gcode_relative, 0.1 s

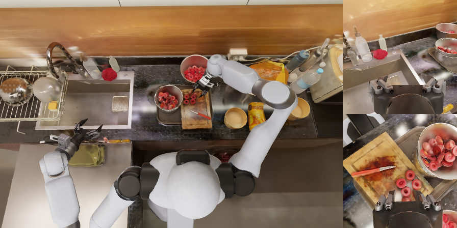R 505 -113 119, -11 25 -96, 62 77 13, 46. L 300 460 245, 76 -29 -58, -37 -93 -2, 90. Camera 14 58 1235, 31 -1 -95, -2 -100 0

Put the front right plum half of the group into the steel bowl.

T1 G91 G1 X-2.1 Y1.3 Z-3.9 A-0.1 B0.0 C0.6 S47.4
